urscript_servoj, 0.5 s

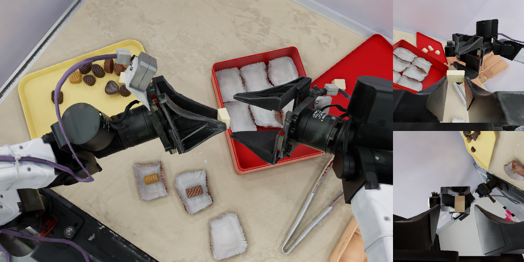R joints 24 109 86 -25 -59 82, 336 27 223, -4 92 -39, -57 -34 -75, 66. L joints -31 73 23 57 8 -41, 310 63 224, 77 -63 12, -54 -54 65, 33. Camera 153 -2 751, 22 14 -96, 53 -85 0
servoj([0.4161, 1.8972, 1.5025, -0.4303, -1.0315, 1.4279]) # right
rq_move(62) # right
servoj([-0.5436, 1.2764, 0.4086, 1.0027, 0.1455, -0.7146]) # left
rq_move(157) # left

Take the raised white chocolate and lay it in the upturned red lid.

servoj([0.4161, 1.8971, 1.5025, -0.4303, -1.0293, 1.4279]) # right
servoj([-0.5621, 1.3667, 0.4632, 1.0646, 0.1284, -0.7064]) # left
rq_move(172) # left
